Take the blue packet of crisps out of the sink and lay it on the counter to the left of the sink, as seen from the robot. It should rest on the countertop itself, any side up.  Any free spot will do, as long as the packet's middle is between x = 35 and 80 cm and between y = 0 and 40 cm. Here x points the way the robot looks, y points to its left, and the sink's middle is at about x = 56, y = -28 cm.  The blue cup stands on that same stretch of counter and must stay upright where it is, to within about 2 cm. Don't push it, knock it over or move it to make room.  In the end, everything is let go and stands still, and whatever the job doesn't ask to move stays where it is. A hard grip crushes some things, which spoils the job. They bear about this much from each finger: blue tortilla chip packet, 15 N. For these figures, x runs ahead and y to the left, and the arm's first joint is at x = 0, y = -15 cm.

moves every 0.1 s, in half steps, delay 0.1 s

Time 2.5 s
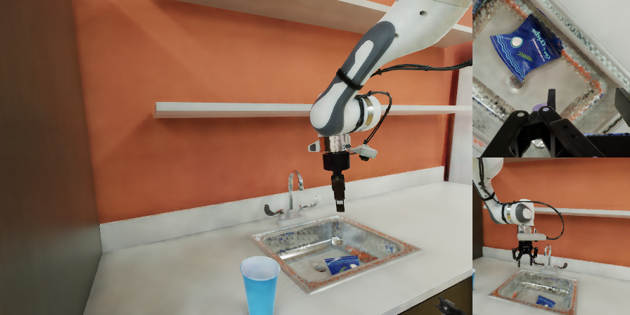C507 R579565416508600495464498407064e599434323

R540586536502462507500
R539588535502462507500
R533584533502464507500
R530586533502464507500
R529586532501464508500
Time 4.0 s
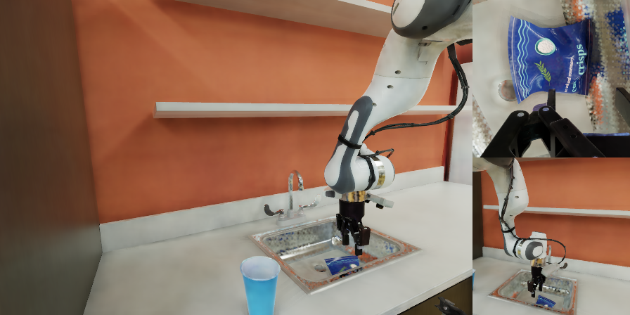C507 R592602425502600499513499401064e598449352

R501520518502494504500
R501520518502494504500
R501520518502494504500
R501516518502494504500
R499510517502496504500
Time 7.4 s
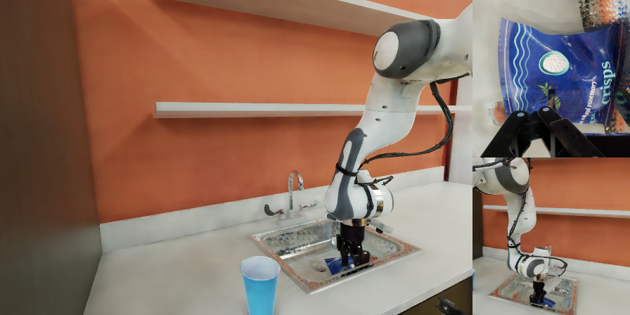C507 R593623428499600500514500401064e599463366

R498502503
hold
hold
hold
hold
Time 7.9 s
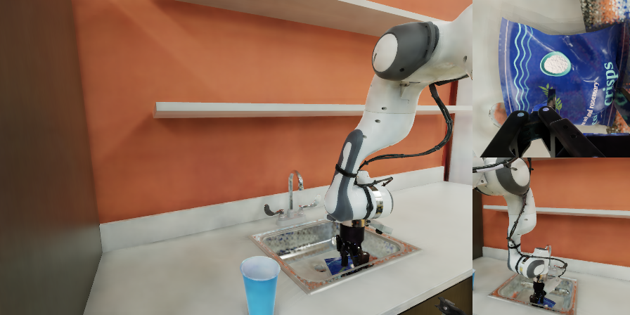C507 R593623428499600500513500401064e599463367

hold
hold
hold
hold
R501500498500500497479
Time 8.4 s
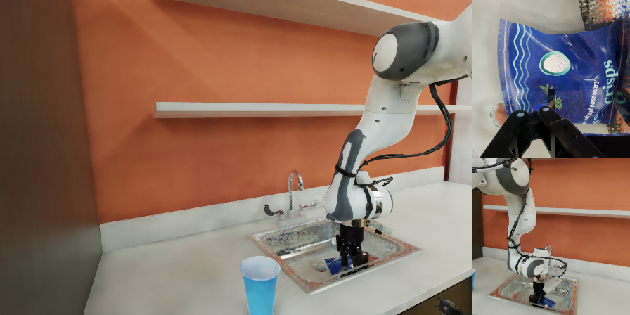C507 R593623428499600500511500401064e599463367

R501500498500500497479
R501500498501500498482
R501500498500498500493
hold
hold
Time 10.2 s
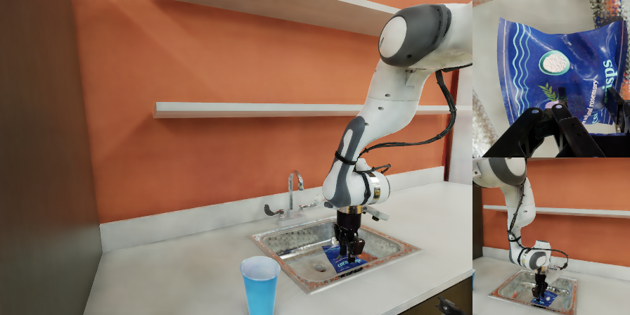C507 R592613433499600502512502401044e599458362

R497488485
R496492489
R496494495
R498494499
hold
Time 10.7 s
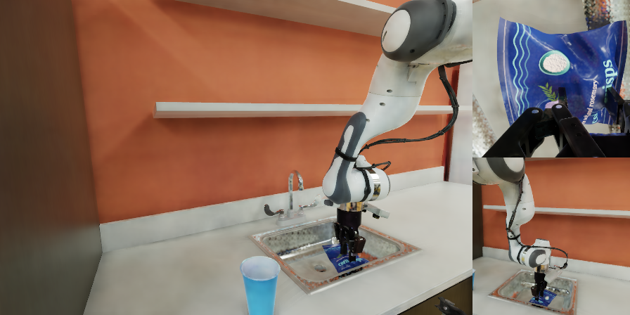C507 R592611431499600500512500401044e599456360

hold
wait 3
R493480500
R486458499
R464422498
R444392495
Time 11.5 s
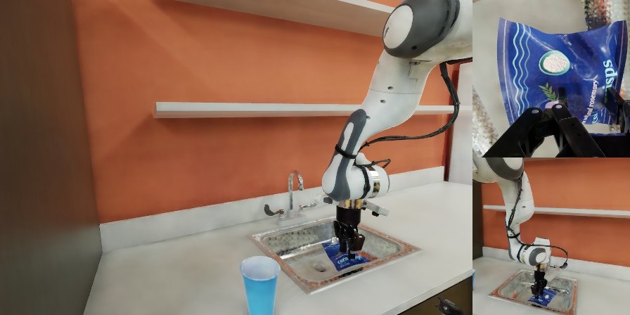C507 R590607431499600500512500401044e599453357

R414382490
R394382484
R393408481
R401434482
R411456485
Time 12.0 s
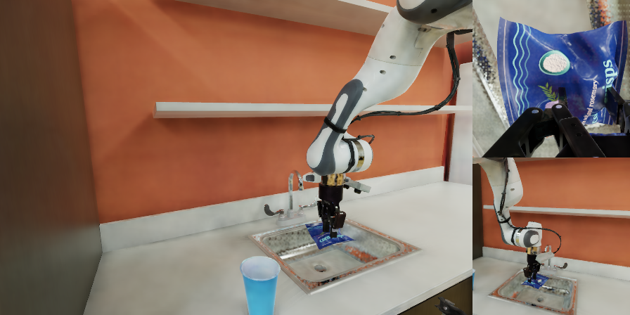C507 R574588430499600500512500401044e595445346

R442478491
R440486497500502497500
R432486501
R415484503
R428486505
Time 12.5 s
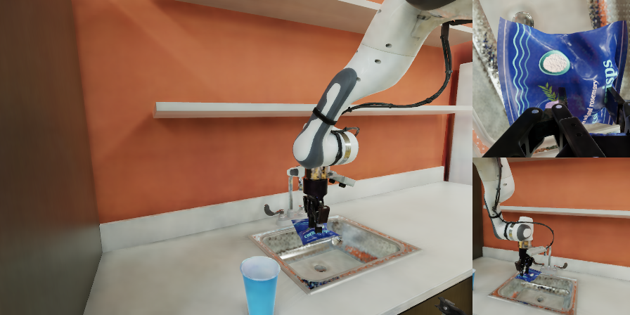C507 R560583427500600499511499401044e592443342

R424488507
R421492508
R408494508
R424498510
R419506511
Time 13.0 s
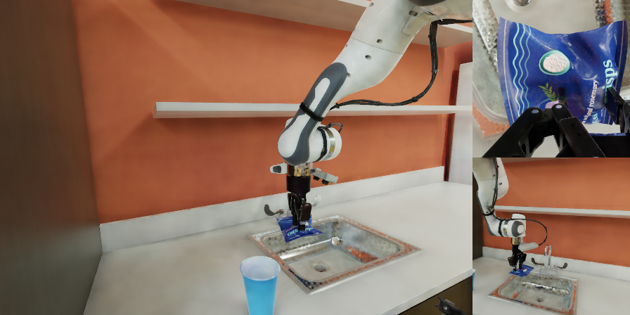C507 R546579425500600500511500401044e588443341

R415512513497500500500
R403516514
R419518517
R415522516
R411526515
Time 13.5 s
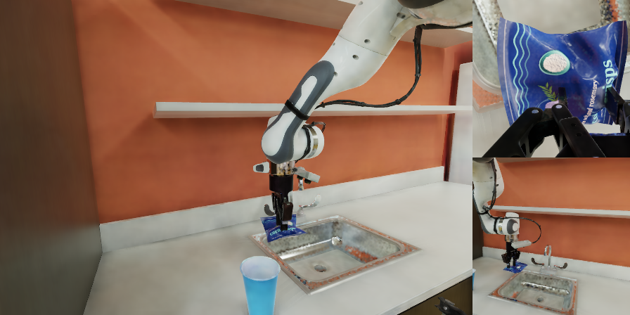C507 R531578423500600499512499401044e584445342

R399526514
R416526514
R413528514
R409532514
R399536514
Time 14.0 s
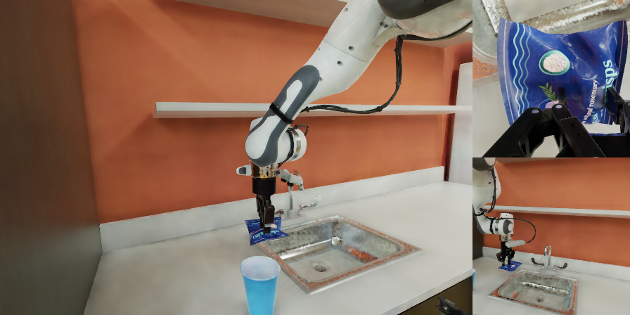C507 R519580422500600499512499401044e579448345

R416534514
R415540513
R415546513
R413548512
R419548511
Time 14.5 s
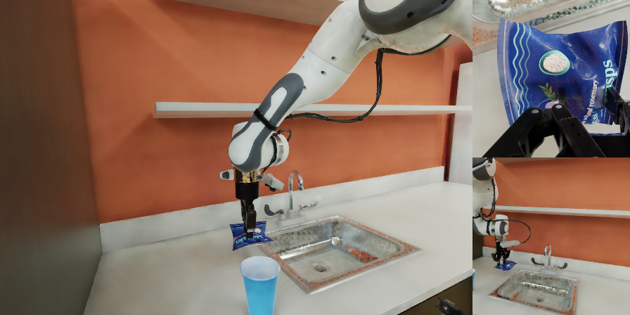C507 R504583421500600499512499401044e572453348

R430550512
R445550513
R455548513
R462544514
R466540515
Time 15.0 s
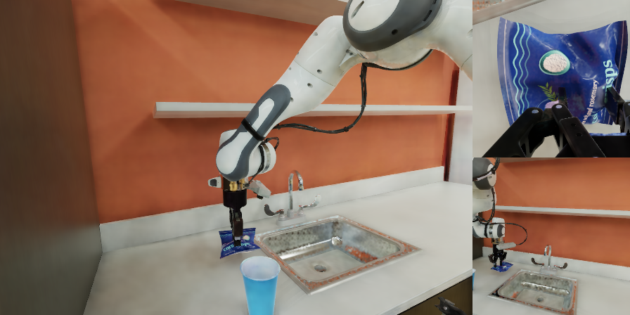C507 R496589420500600498511498401044e568458351

R467536513
R472538514
R476538512
R477540513
R479536514
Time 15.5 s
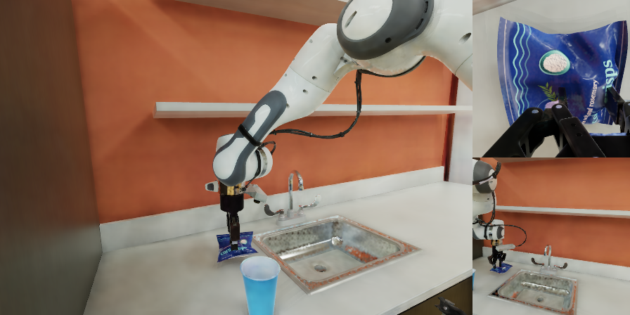C507 R494591420500600498511498401044e566461352

R479530514
R479526514
R480524513
R480522513
R480522513
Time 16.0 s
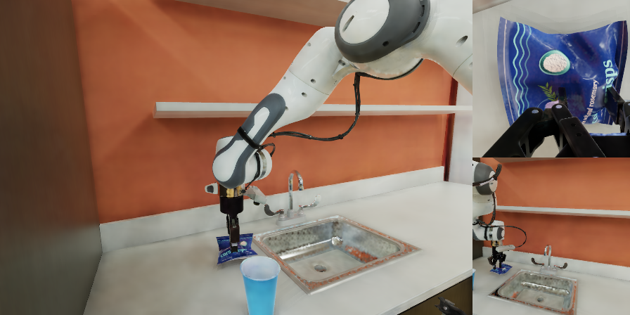C507 R494593420501600498511498401044e565462353

R483522512
R489518512
R494510511
R500504507
R502502504
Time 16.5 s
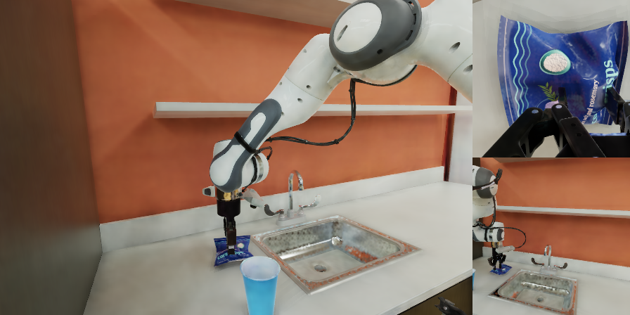C507 R492595422500600498511498401044e564464354

hold
R504502498
R502502497
R502502497
R502502497
R502502497
R502502497
R502502497
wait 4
R502500497
R502500497
hold
R502500497498500499512
R502500497498500499512
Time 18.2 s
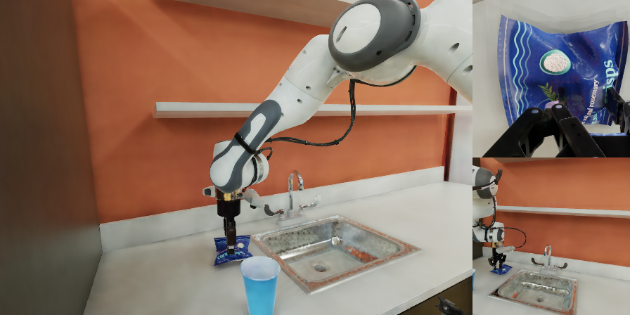C507 R492596422500600499511499401046e564465354

R501500498498500499510
R498494503
R496488505
R496488505
R496488505
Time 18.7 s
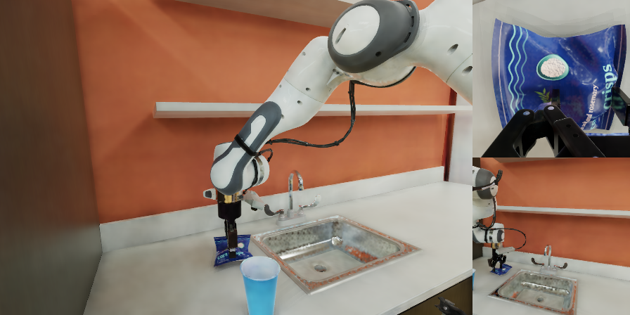C507 R492597421501600498511498401056e563465354

R496488505
R499490502
R500494500
R502478497
R504462495
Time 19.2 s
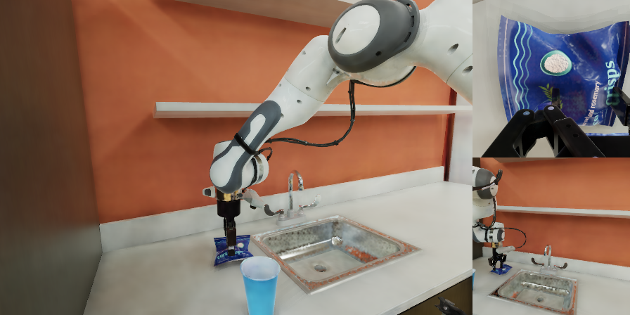C507 R492596422500600499511499401056e564464354

R504424495
R502394494
R502374491497500500531
R501368488497500500531
R503410487496500502528
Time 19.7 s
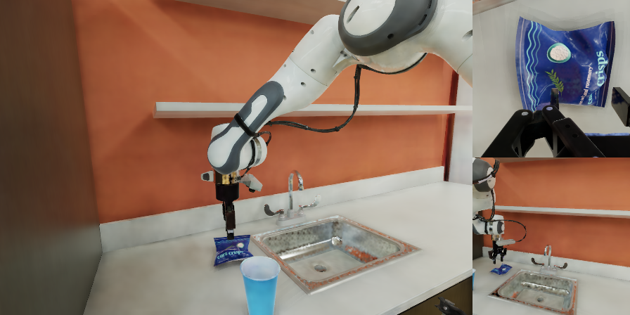C507 R491578423501600500512500401068e567458350

R503452487495502504518
R504490488493502502509
R504510488493502502500
R504514488493500502500
R503514490495500504500
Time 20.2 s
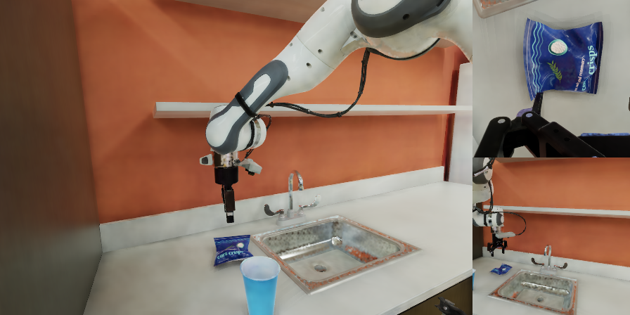C507 R492570423502600501512500401087e569454347

R502512491495500504500
R498508496
R496504499
R496502502
R496500502
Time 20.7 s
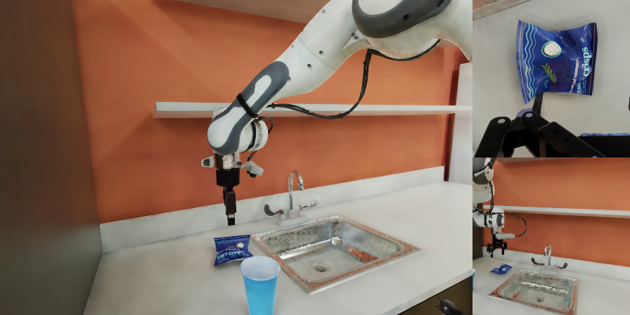C507 R492572421501600498511498401087e570454347

R496500502
R498500503
R498500503
R498500503
hold
hold
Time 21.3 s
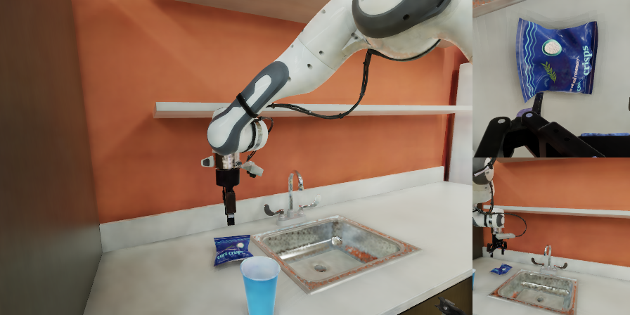C507 R492572421500600498512498401087e570454347

hold
hold
hold
hold
hold
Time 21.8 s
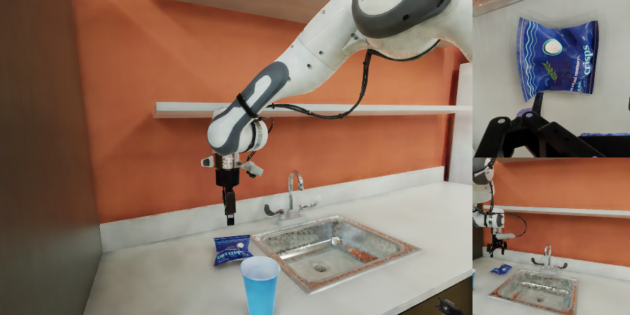C507 R492572421500600498512498401087e569454347

hold
hold
hold
hold
hold
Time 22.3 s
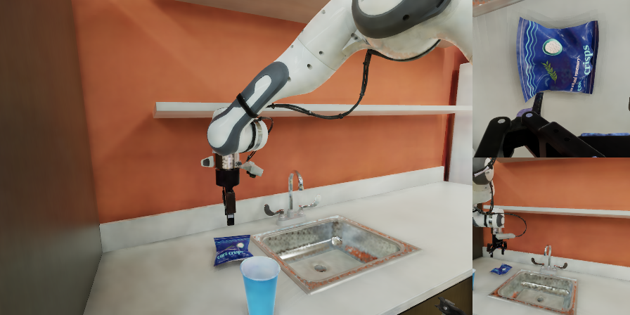C507 R492572421500600498512498401087e569454347

hold
hold
hold
hold
hold
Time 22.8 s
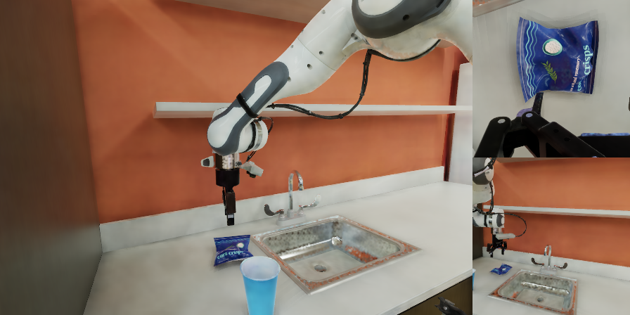C507 R492572421500600498512498401087e569454347

done
